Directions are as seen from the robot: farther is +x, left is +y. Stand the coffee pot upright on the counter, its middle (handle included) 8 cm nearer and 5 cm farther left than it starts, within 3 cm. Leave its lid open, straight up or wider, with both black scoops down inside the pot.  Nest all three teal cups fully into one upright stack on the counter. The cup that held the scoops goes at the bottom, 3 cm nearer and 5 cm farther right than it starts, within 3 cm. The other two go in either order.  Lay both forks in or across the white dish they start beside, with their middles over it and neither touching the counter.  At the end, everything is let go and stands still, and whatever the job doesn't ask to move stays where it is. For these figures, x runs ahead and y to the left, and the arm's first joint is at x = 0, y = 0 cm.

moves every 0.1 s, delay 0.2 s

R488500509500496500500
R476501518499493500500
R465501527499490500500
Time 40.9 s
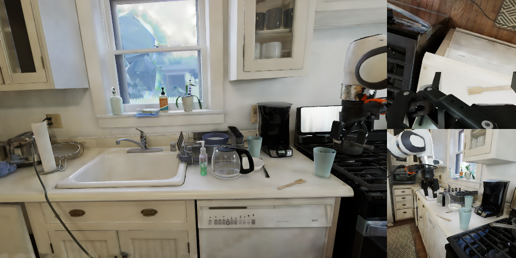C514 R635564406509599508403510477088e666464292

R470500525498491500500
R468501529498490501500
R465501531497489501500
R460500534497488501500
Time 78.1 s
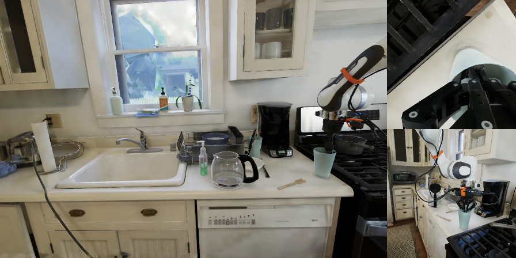C514 R654591457500600500432500427007e658463355

R500488496
R501477496
R502467495
R503459494
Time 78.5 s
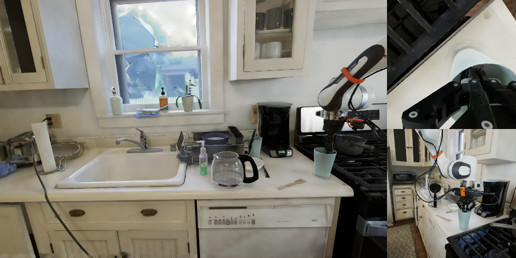C514 R654591456499600500432500427007e658463354

R504448494
R504441494
R503432495
R503426497
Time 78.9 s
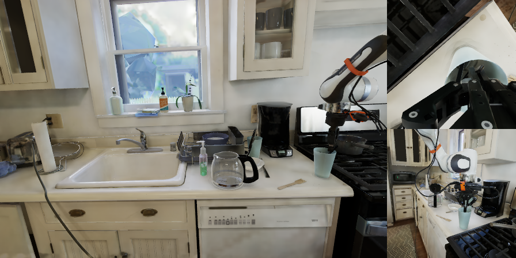C514 R655581455499600501432500427006e656460348

R502444498
R502464499
R502483500
R502493501
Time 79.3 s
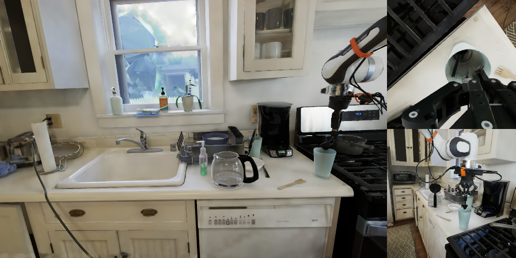C514 R656564454500600502432501427006e653458340

R501496502
R501495503
R499496505
R498498504
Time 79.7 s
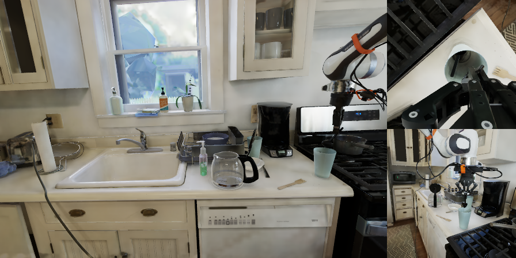C514 R656562453500600501432501427006e653458338

R498501503
R498502502
R498502501
R499500500
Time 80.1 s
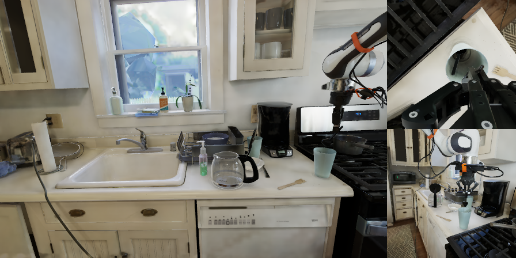C514 R656561454500600500432500427006e653458339

hold
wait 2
R486499501500504499494
R471498502500507499494
R457497504500510499494
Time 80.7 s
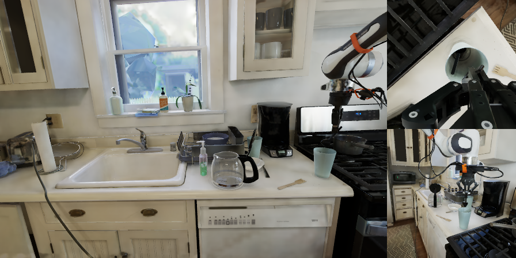C514 R656561454499600499432499427006e653458340

R464498503500508499494
R464499504500509499494
R464500505500511499494
R459500507500512499494
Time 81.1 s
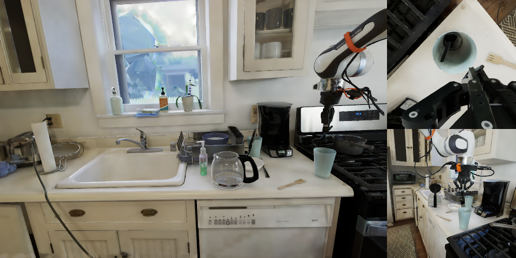C514 R645560455499600500427499432006e652458340

R468500506500509499494
R467500506499509499494
R466500507499510498494
R460500508499511498494
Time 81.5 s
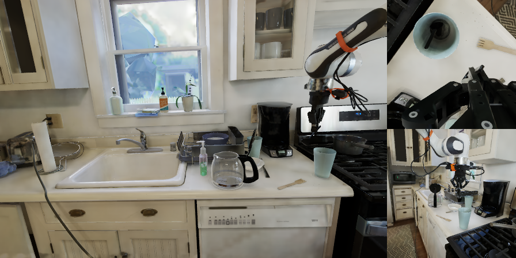C514 R633560456498600500421499439006e651459341

R469500507500509498494
R468500507500509498494
R467500508500510497494
R462500508500511497494
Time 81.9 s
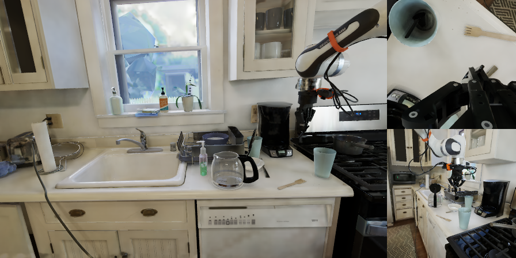C514 R621559457497600500416498446006e650459344

R470501507500509497494
R468501508500509497494
R466500509500510497494
R460499510500511497494
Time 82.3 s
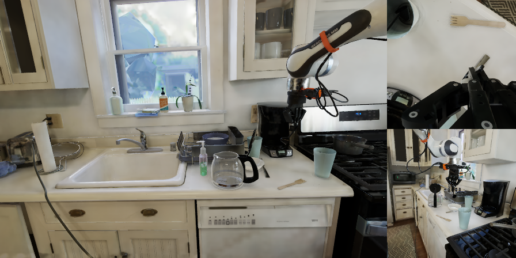C514 R610558458497600500411498454006e649461348

R469500508500508498494
R467500508500509498494
R466500509500510498494
R460500510500511497494
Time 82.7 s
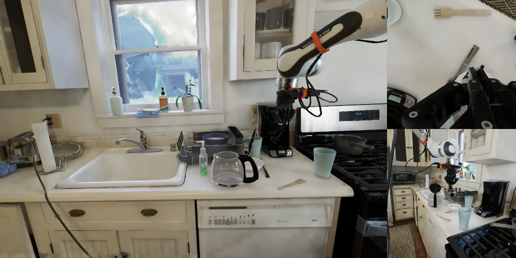C514 R599558459498600500407498462006e647462352

R468501509500508497494
R465501509500509498494
R464501510500510498494
R458500511500511498494
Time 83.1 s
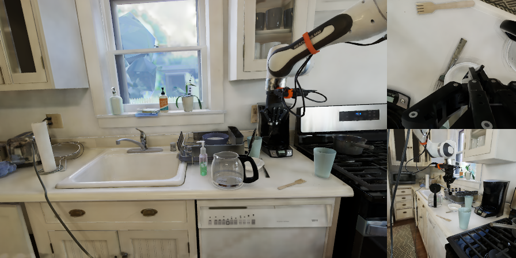C514 R588557460498600500404498470006e645464357

R467500510500509498494
R465500510501509498494
R463500511501510498494
R458499511501511498494
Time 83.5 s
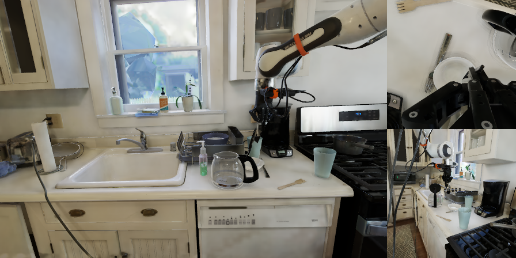C514 R577557462498600499402498479006e642468362

R466500510500509498494
R465501510500509498494
R463501511501511498494
R457500511501512498494
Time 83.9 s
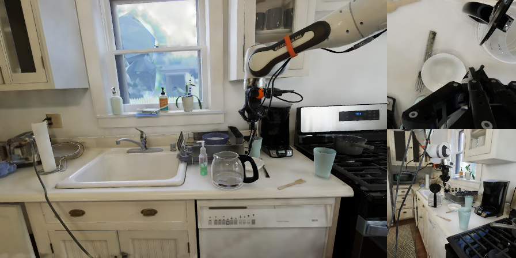C514 R565556463498600499401498488006e638472368

R467501510501510498494
R466502503501511498494
R465503498501513498494
R461502493501515498494
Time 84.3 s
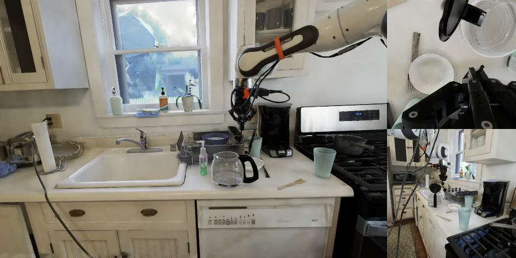C514 R554556463498600499400498497006e632476372

R471502495501511498494
R478503486502511498494
R485505478502511498494
R488506468502513497494
